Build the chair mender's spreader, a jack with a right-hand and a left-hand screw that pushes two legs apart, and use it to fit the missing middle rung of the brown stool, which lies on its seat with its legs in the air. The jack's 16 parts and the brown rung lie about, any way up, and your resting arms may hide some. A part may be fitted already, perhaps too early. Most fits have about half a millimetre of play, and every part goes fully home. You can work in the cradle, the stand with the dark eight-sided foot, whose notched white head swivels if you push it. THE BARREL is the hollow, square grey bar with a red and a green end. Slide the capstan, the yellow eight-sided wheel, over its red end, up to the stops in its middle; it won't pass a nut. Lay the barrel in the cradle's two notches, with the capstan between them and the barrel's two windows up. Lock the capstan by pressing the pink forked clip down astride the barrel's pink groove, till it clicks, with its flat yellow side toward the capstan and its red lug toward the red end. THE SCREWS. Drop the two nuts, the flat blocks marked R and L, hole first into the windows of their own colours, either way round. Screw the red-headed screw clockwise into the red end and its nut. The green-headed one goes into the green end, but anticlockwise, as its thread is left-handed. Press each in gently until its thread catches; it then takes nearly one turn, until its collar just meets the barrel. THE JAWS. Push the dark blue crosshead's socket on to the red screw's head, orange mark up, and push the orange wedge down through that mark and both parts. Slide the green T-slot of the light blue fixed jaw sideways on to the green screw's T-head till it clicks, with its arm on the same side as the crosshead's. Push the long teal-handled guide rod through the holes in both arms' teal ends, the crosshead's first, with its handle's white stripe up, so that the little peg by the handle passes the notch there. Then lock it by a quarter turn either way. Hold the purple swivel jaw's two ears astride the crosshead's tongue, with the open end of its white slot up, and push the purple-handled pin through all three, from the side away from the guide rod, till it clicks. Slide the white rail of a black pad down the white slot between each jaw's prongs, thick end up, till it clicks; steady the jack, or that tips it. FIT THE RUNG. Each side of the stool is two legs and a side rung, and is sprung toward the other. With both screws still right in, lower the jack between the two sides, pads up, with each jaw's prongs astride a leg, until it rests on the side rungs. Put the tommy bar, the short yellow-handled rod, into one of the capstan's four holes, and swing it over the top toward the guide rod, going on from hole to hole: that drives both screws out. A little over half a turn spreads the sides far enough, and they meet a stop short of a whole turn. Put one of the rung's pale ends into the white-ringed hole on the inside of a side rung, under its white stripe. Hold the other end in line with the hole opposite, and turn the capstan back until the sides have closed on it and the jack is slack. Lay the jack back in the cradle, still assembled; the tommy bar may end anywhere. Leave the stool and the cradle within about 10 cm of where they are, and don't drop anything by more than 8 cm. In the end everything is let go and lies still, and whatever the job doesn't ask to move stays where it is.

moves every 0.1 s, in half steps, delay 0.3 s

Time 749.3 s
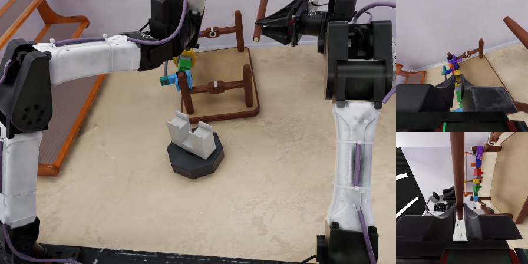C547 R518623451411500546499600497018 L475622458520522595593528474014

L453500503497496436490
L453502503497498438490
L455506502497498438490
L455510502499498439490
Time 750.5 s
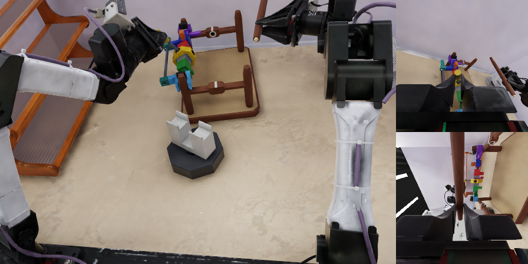C547 R518623451411500546499600497018 L455624458529500596582448475014

L487518506500500465490
L495512507500500476490
L507502505499500494490
L516496503499500506490
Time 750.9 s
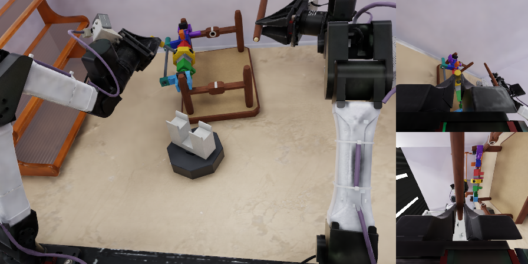C547 R518623451411500546499600497018 L451627458528494596568431475014

L520490504499500516490
L526486505500500524490
L519486506500500522490
L515488505499498516490
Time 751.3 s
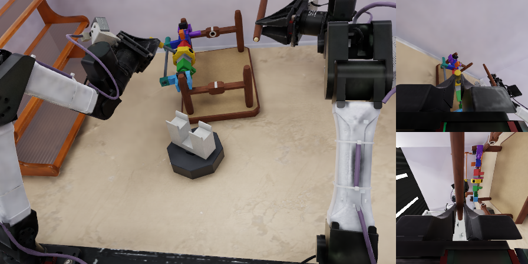C547 R518623451411500546499600497018 L451628458528493596566429476014

L511490504500500510490
L511490504501500508490
L511490504501500506490
L511490504499500506490
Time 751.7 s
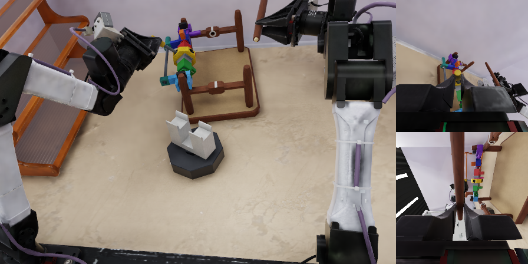C547 R518623451411500546499600497018 L452627458529495596571434476014

L509492504
L508494501
L506494499
L504494499
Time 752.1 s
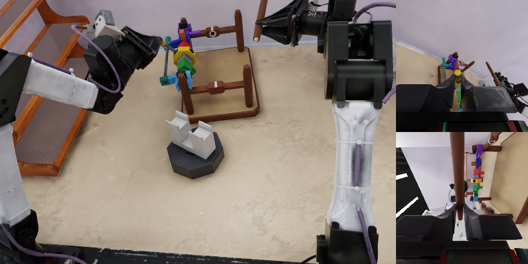C547 R518623451411500546499600497018 L452627459528497596573436476014

L504496499
L504496499
L502496498
L502496498
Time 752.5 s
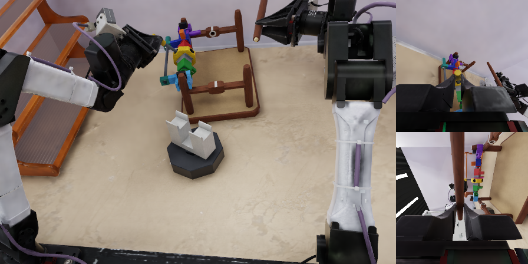C547 R518623451411500546499600497018 L453626459528498596574437477014

L502496498
L502496498
L502496498
L502496498
L502496498
L502496498
L502496498
L502496498
L502496498
L502496500
L502496500
R470506497498494498490 L502496500
R442514493499486496490 L502496500
R438514493499486496490 L502496498
R422516492499482494490
R418518491499482494490
R438516495499486494490
R438528495497486493490
R438540495495484493490
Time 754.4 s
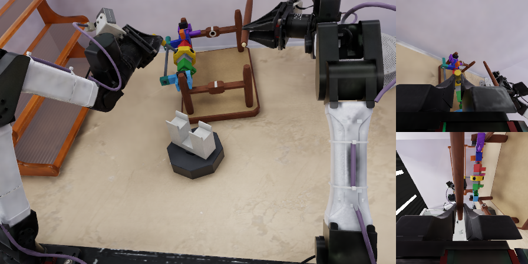C547 R508625449408502540501600497018 L453626459528498596574436477014

R444548496491486492490
R446558496489486492490
R452562495485488491490
R458560496487490492490
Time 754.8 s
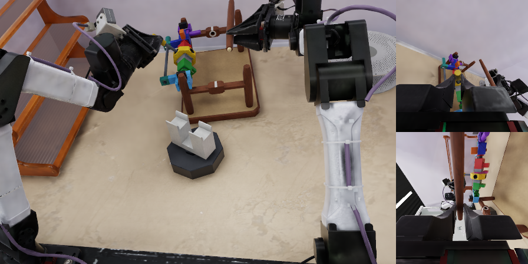C547 R498626448406505533504600497018 L453626459528497596574436477014

R472548497489494494490
R476544496489494496490
R480540496491494496490
R482538499492494497490
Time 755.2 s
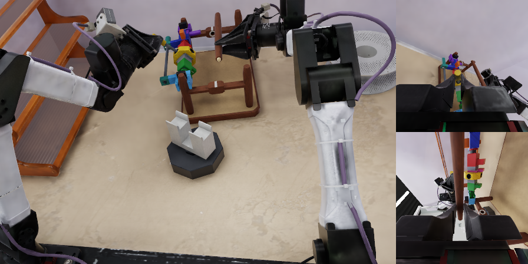C547 R491633447404510526508599493018 L453626459528497596574436477014

R484538499492494497490
R486536497492496499490
R490532498494496499490
R492530499494498499490
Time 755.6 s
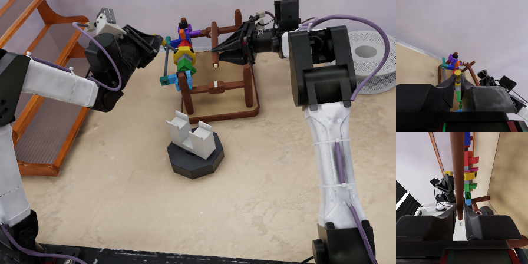C547 R489637447404512524510599489018 L453626459528497596574436477014

R494532499494498499490
R494532501492498499490
R494528499494498499490
R494520499
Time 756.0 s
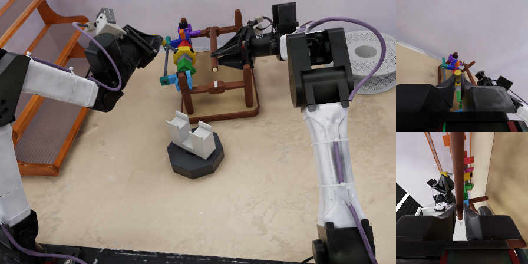C547 R488640447404513523510599487018 L453626459528497596574436477014

R494514499
R494510499
R494510499
R494510499
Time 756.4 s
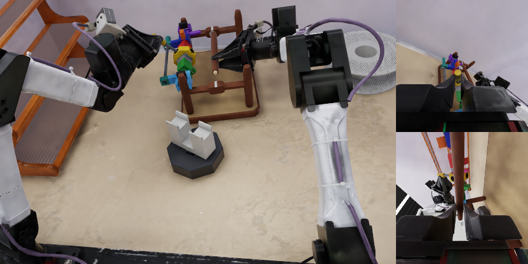C547 R488643447404514523511598485018 L453626459528497596574436477014

R494510497
R494508497
R496504497
hold
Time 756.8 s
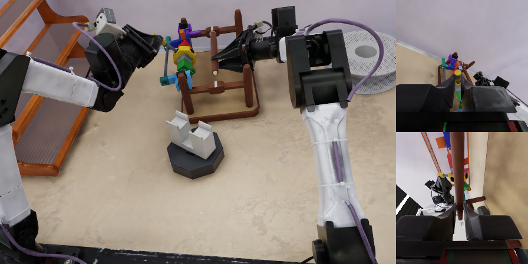C547 R488643447404514523511598485018 L453626459528497596573436477014

hold
hold
R502500502502500500490
R501504504504500501490
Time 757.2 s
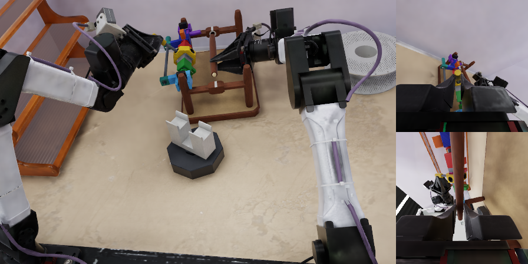C547 R487644447404515522511598484018 L453626459528497596573436477014

R503508507506500501490
R504510509510502502490
R504508509512502500490
R504504509512502500490
R505502507508502501490
R505504505
R506504503
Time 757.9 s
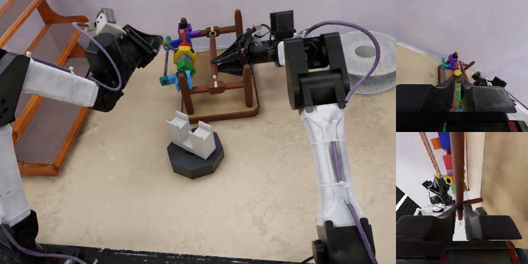C547 R487646448404514523511599487018 L453626459528497596573436477014

R506502501
R506502501
R506502501
R504504501
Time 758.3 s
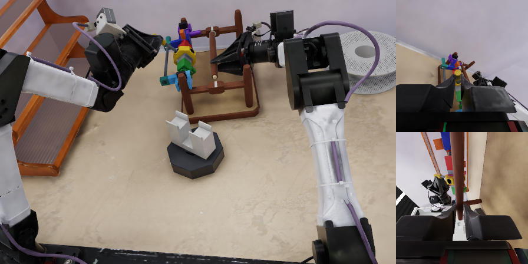C547 R487646449404513523511599491018 L453626459528497596573436477014

R504504499
R502506498
R502504498
hold
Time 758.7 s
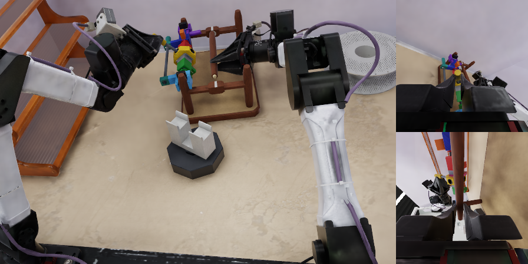C547 R487646449404512523511599491018 L453626459528497596573436477014

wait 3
R502500500
hold
hold
R502500502
R503500505
R503500507
R502500509
R502496511
R502492511
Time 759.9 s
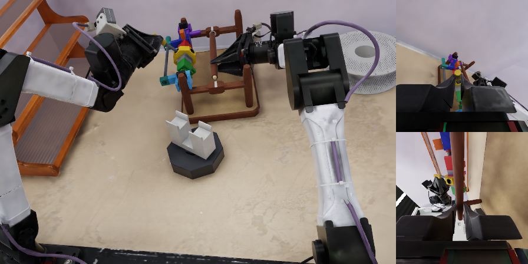C547 R487647448404513523510599490018 L453626459528497596573436477014

R502490511
R502490509
R500500500500500500490
hold
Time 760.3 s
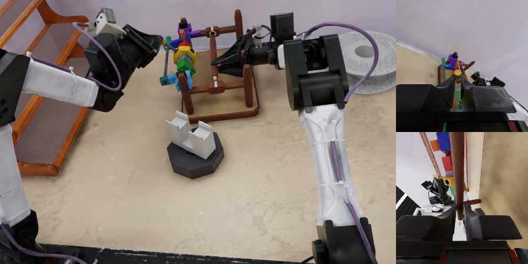C547 R487648449403513523510599488018 L453626459528497596573436477014

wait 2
R500498500
hold
R502496500502502500490
R502496500
R502494500
R501486504506502499490
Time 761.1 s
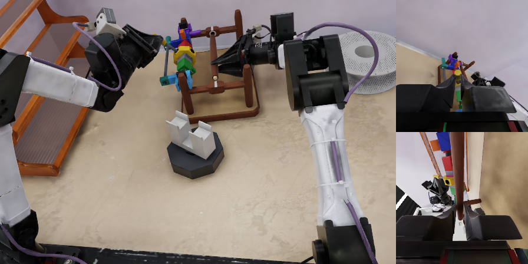C547 R487648449403513523510599488018 L453626459528497596573436477014

R501486504506502499490
R501486504506502499490
R501484506508502499490
R501484506508502499490
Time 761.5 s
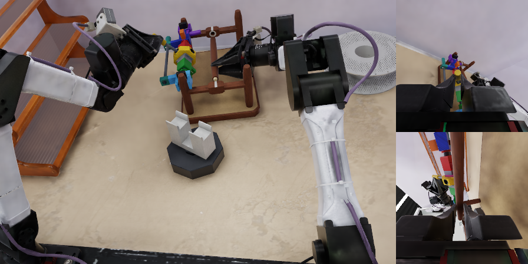C547 R487648448403513523510599487018 L453626459528497596573436477014

R501484506508502499490
R501484504
R501486504
R501486504
R501486504
R501486504
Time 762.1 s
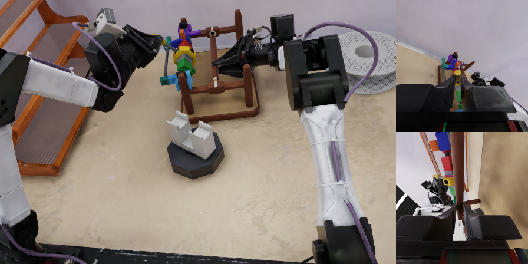C547 R487648449403512523510599488018 L453626459528497596573436477014

R501486504
R499488504
R501488504
R500488502
R500488502
R500488502
R500488502
R500488502
R500488502
R500490502
R500492500
R500494500
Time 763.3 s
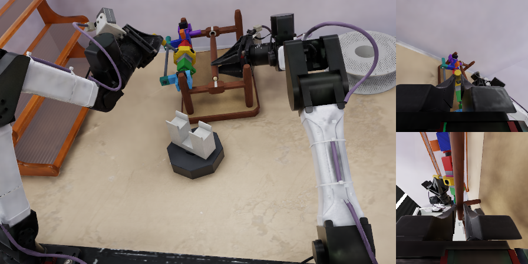C547 R487648449403512523510599489017 L453626459528497596573436477014

hold
hold
R500504498
R500504498
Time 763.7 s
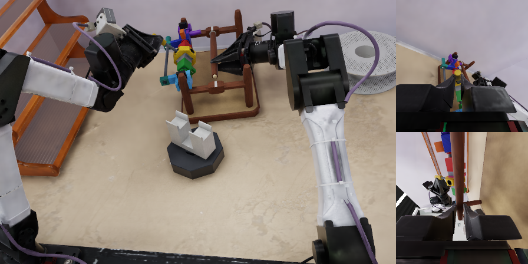C547 R487646449404512524510599490018 L453626459528497596573436477014

R500504498
R500504498
R500504498
R500504498
hold
R500504500
hold
R500502502
hold
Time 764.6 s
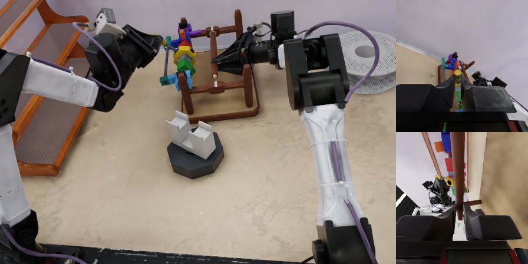C547 R487646449404512524510599491017 L453626459528497596573436477014

R499502504
R499504504
R501504504
R501506504
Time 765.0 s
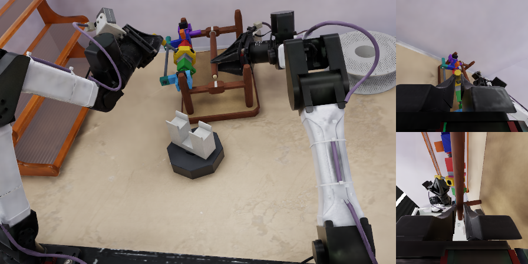C547 R487646449404512524510599491017 L453626459528497596573436477014

R499506504
R499508504
R499508504
R499508504
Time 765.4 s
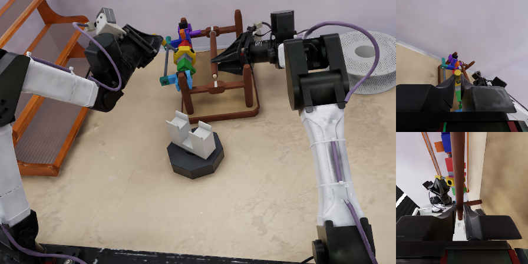C547 R487646449404512524510599490017 L453626459528497596573436477014

R501508504
R499508504
R499508504
R501508504
R500508502
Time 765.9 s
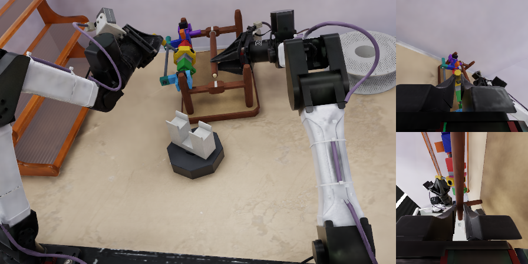C547 R487646449404513524510599489017 L453626459528497596573436477014

R500508502
R500506500
hold
hold
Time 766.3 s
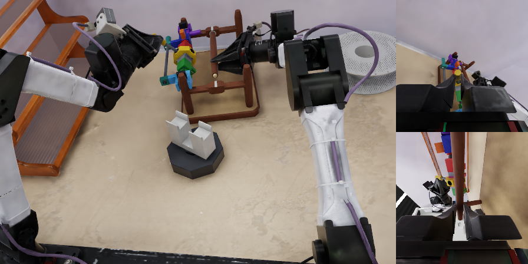C547 R487646450404512524510599490017 L453626459528497596573436477014

hold
R500504498
R500506498500500500490
R500508498502500500490
R498512498
R498514498506500499490
R498516498506500499490
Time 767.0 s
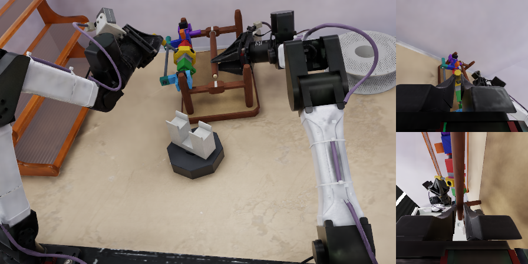C547 R487647450404512524510599491017 L453626459528497596573436477014

R498518498506500499490
R498518498508500499490
R498518498508500499490
R496518497506500499490
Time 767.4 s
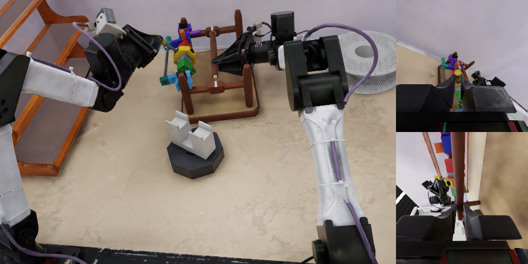C547 R487647450404511524510599493017 L453626459528497596573436477014

R496516497
R496516497504500499490
R496516497
R496516497
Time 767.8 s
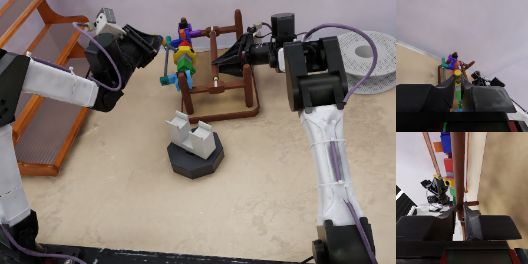C547 R487648450403511524510599495017 L453626459528497596573436477014

R496514497
R496514497
R496514497
R496512497
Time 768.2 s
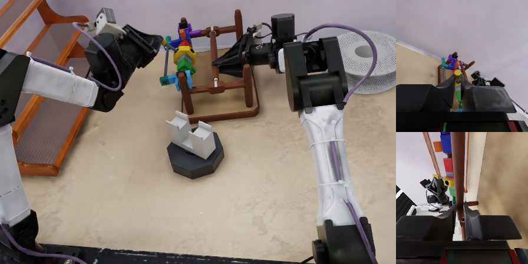C547 R487649450403510524510599496017 L453626459528497596573436477014

R498510498
R498508500
R500506500
R500506500
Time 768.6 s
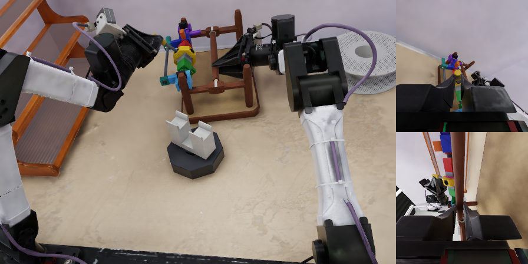C547 R487650450403510524510600498017 L453626459528497596573436477014

R500504500
R500504500
R500504500
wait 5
R498502498
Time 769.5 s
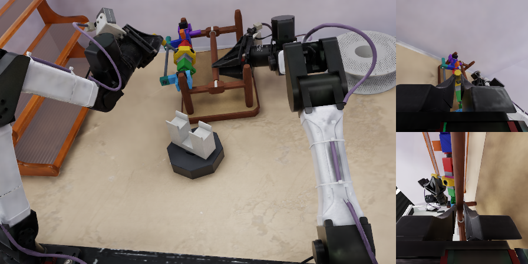C547 R487650450404510524510599499017 L453626459528497596573436477014

R498504498498502502490
R499504496
R499504496
hold
R498496498
R498496498
R499496496
R499496496
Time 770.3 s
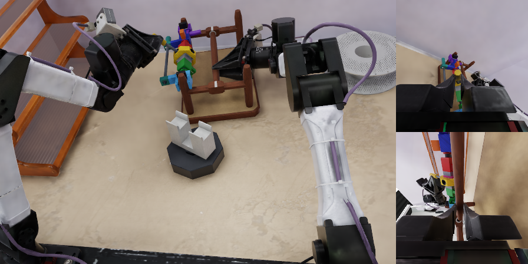C547 R488651450404510525511599501017 L453626459528497596573436477014

R499496496
R498496498
R498496498
R500496498
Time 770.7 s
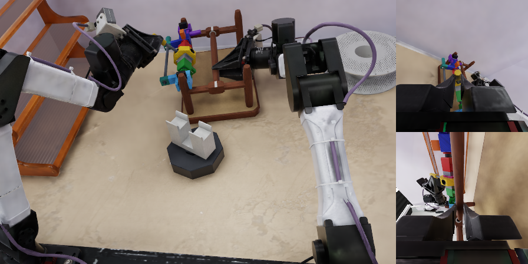C547 R487651450404509526510599501017 L453626459528497596573436477014

R498496498
R498496498
R500498498
hold
hold
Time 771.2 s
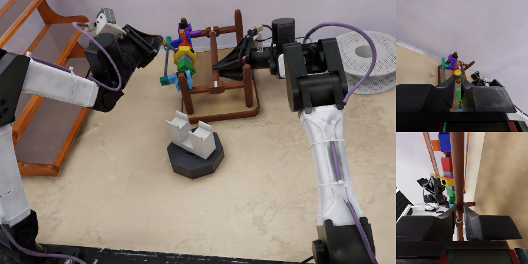C547 R487651450404509526510600501018 L453626459528497596573436477014

hold
hold
hold
hold
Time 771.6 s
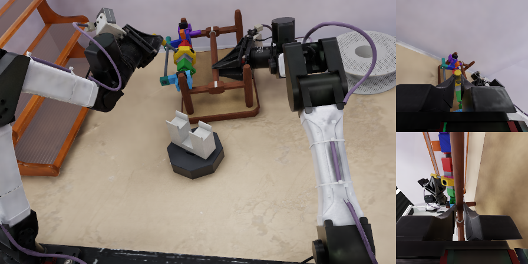C547 R487651450404509525510600500018 L453626459528497596573436477014

hold
L512492500501500516490
L522482500500500533490
L533478500500498547490
L540474503498498557490
L544478504497498560490
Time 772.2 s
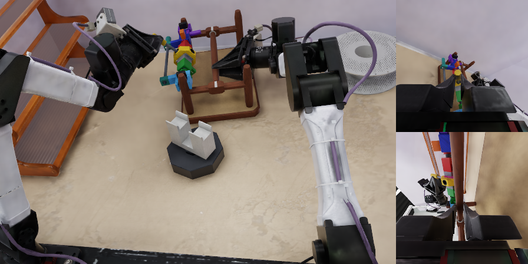C547 R487651450404510525510600499017 L453626459528497596574437476014

L546480502499498563490
L546484502499500563490
L546486502499500563490
L550492503497500560490
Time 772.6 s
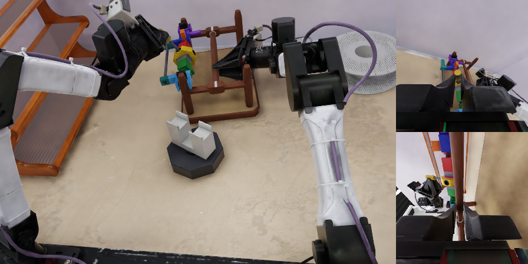C547 R487651450404510525510600499017 L458623459527504596587457477014

L552502503497500560490
L556518506495500562490
L539562509488494575490
L517602519481486584490
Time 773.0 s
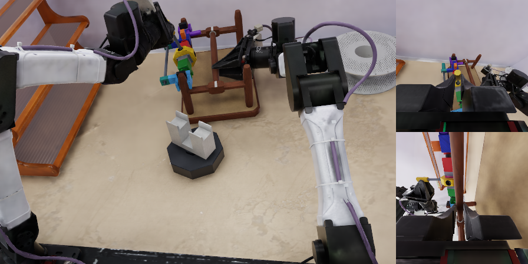C547 R487651449404510525510600499017 L465615458526508596595480476014

L506614521479484590490
L505610519479484590490
L506598513484486589490
L506594511484486587490
